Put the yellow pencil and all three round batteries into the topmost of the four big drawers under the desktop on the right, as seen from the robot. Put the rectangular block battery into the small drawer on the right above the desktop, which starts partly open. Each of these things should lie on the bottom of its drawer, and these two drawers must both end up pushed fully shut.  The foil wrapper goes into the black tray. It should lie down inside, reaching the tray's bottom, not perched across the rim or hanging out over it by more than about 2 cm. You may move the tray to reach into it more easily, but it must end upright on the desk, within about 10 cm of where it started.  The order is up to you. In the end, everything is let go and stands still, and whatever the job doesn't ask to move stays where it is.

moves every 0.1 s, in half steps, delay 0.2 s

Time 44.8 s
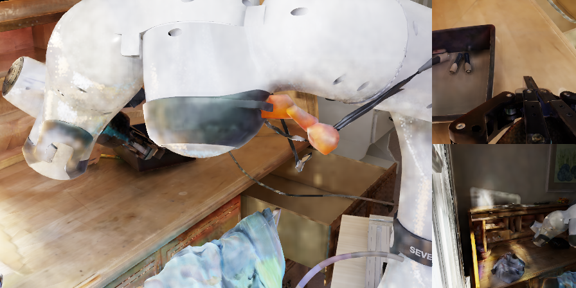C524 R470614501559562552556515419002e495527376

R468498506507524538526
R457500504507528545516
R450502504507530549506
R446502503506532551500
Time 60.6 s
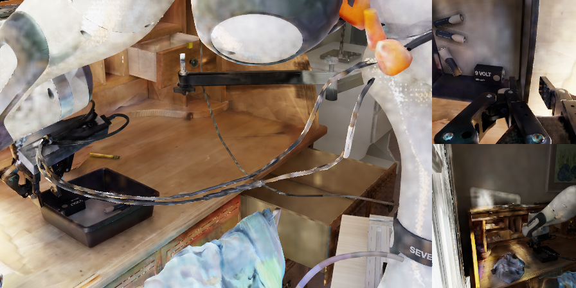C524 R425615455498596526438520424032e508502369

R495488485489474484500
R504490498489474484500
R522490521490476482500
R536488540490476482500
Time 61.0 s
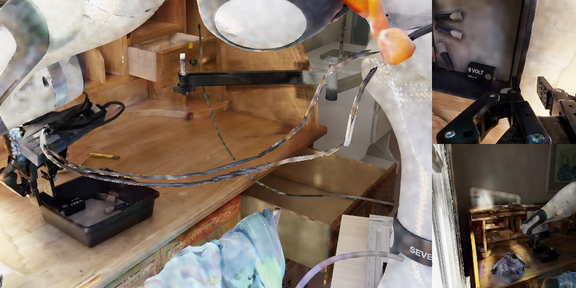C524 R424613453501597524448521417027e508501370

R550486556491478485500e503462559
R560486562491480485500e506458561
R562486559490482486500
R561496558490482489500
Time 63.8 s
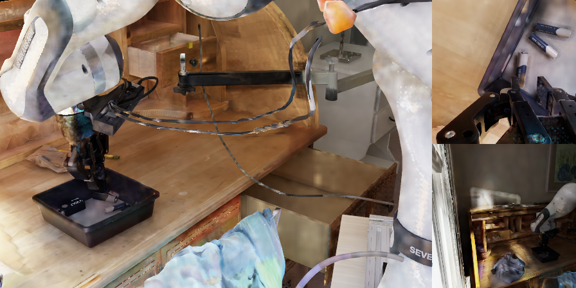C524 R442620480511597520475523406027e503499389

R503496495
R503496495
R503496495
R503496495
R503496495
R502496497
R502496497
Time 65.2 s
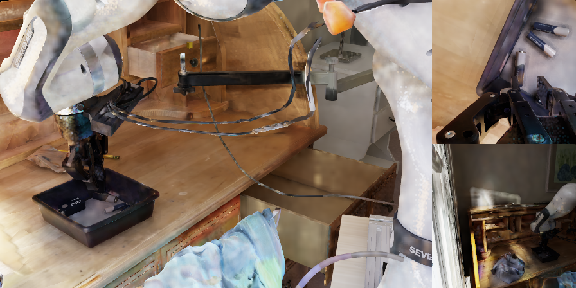C524 R441620480511597519474522406027e503499389

hold
hold
hold
R504502500
R504502500
R504502500
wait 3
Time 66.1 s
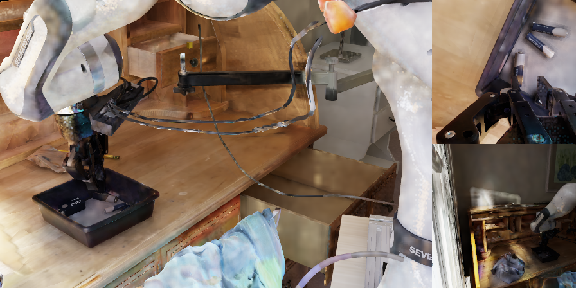C524 R442620479511598519474521406027e503499389

hold
R498504506503502499500
R496508510503504499500
R494514513503506499500
R494514513503506499500
R496520514503506499500
R496524517503508499500
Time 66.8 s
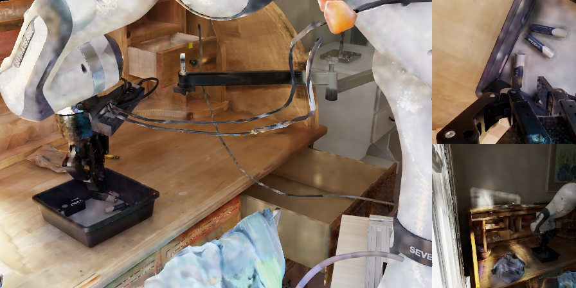C524 R442620479511597519472522407027e503499388

R498528518503508499500
R495532518503506499500
R494534517
R490534515
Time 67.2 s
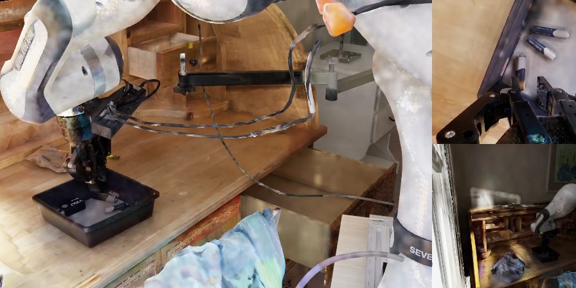C524 R443621480512597520469523408027e502500388

R488536516
R485536516
R482536517
R482534517
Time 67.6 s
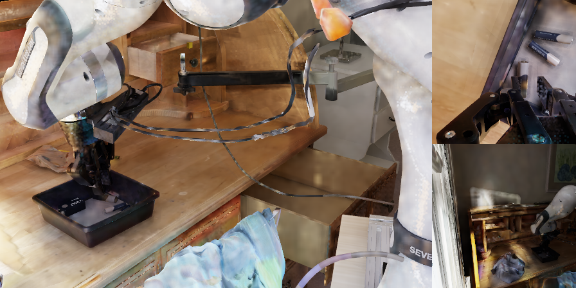C524 R444624480514597519469523408027e501502389

R482532517
R482530517
R481528519
R481526519
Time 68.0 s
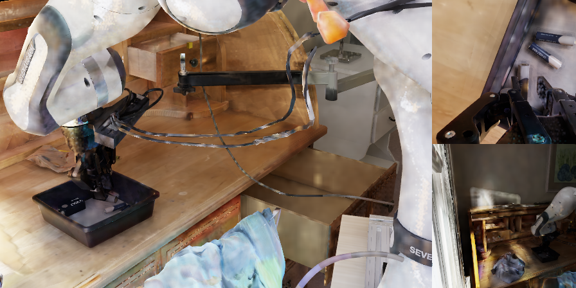C524 R445626481514597519468523408027e501503389

R481526519
R480526516
R480526516
R480526516
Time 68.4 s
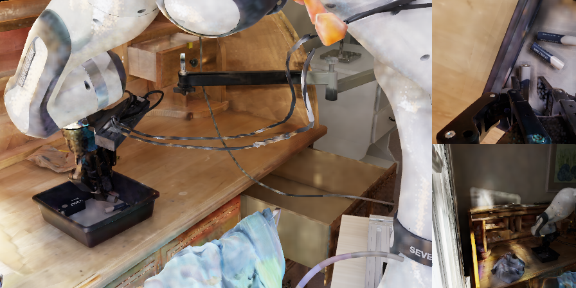C524 R445627481514597519468523408027e500503389

R482526517
R482524517
R482524517
R482524517
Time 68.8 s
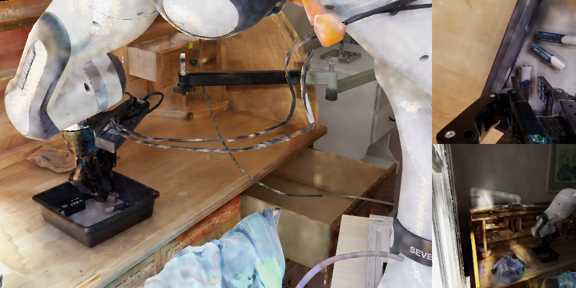C524 R445628481514597520468523408027e500504389

R483526515
R483526515
R483526515
R482526517
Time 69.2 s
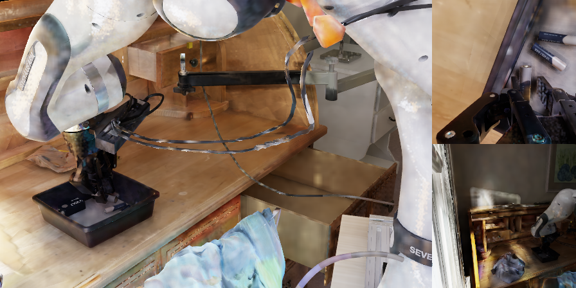C524 R445629481514597520468523408027e500504390

R482524517
R482522517
R481522514
R481520514
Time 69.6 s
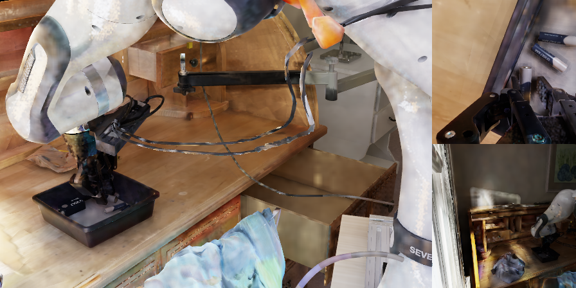C524 R445629481514597520468523408027e499505390

R484518514
R491516511
R496516507
R500500500500500500500
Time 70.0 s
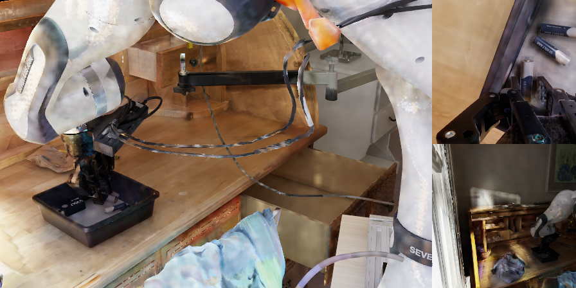C524 R442630483512597520468523408027e499506391

R500500500
hold
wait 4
R502500497500500500472
R504500498500500500472
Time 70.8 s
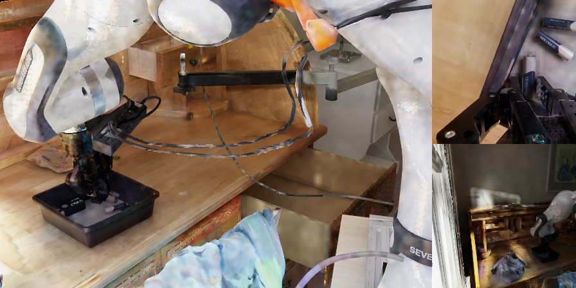C524 R442630483512597520468523408027e499506391

R504500498500500500475
R503498499500500500486
R503498499500500500486
R503498499500500500486
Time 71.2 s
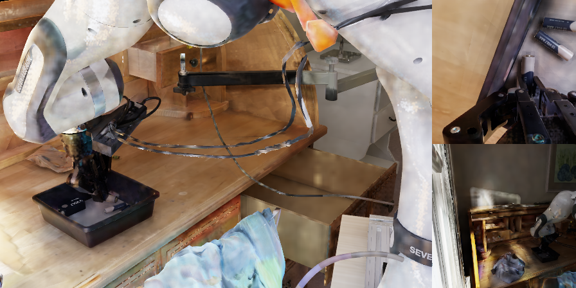C524 R442630483512597520467523408014e499506391

hold
hold
hold
hold
hold
hold
R503500499
hold
R500500500
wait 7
R496476495
R495450490
R491428485
R491412477
R507410471496500495490
R524414473498502489490
R561414475500504478490
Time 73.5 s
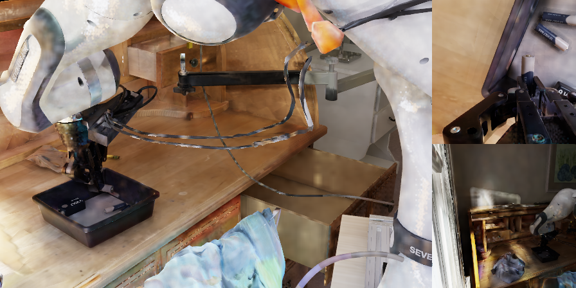C524 R440621483511597522469524408013e501503388

R589410476502504471490e548436476
R615406476508504462490e554436468
R629404473508504458490
R623414474509504460490
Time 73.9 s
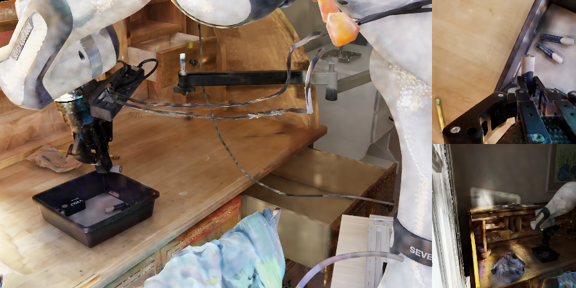C524 R449610482523594524473530408013e505498383

R612424477508504465490
R602434482507504467490
R575450486505504477490
R575452491507504478490
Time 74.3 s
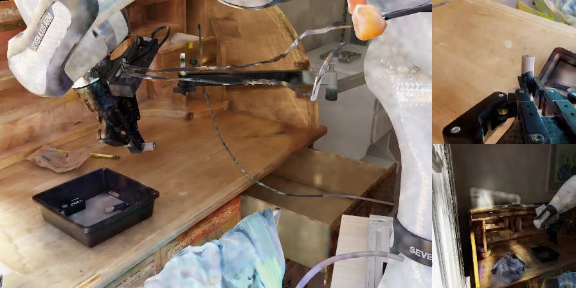C524 R466600479540587528481538410013e510494377

R581452495508504477490
R592448497510502473490
R571456496508502479490
R574462500511500479490e529476488
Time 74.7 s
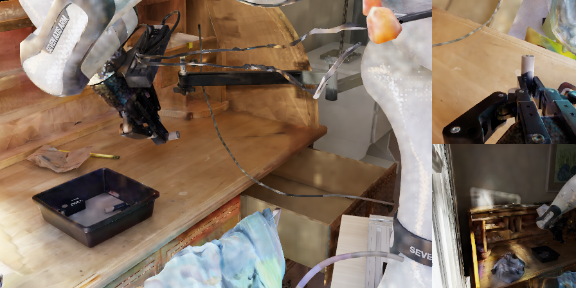C524 R479594479551580531486543411013e513492373

R581464504512500477490e529478485
R593464507513500475490
R572470503511502483490
R574476507512500484490
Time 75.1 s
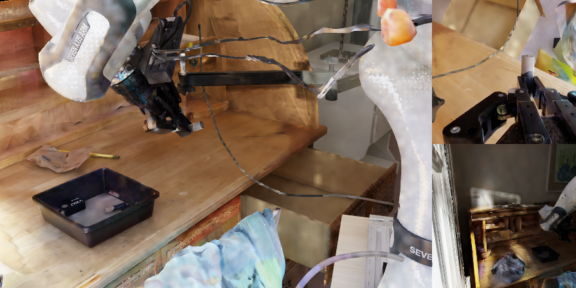C524 R489592480558574535493547412013e516492370

R579480514514496485490
R588482523516494482490
R567484521516494486490
R568490527515494488490
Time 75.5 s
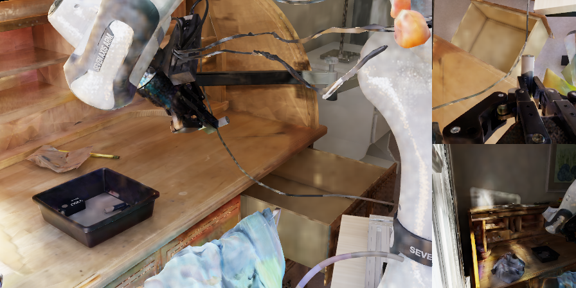C524 R500591480563568537497550413013e518491367

R569494532516490489490
R582498538517490487490
R565496532516490489490
R564502534515490491490
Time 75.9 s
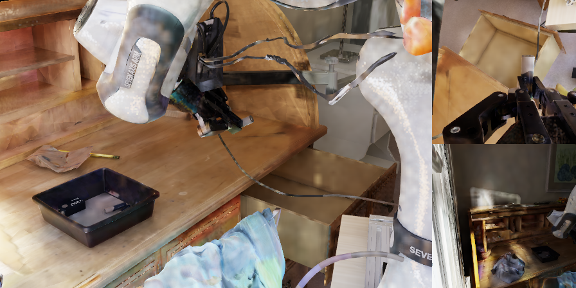C524 R511592483565563542503553415013e519492364

R564506538517488492490e498510489
R573512542517486492490
R555510533514490492490
R557518534515492495490
